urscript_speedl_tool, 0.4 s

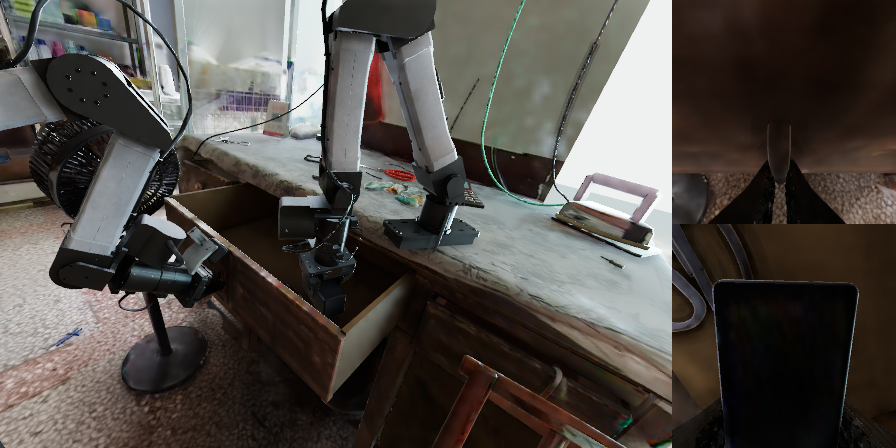R 29 390 466, 0 99 12, 89 -6 45, 49. L -200 422 477, 54 56 63, 76 0 -65, 9. Camera 498, 7 44 89, 99 -15 0

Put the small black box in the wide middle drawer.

speedl(in_tool([-0.016, 0.023, 0.051, -0.07, 0.01, 0.21]), a=5) # right
rq_move(236) # right
speedl(in_tool([0.000, 0.000, 0.000, 0.00, 0.00, 0.00]), a=5) # left
rq_move(255) # left
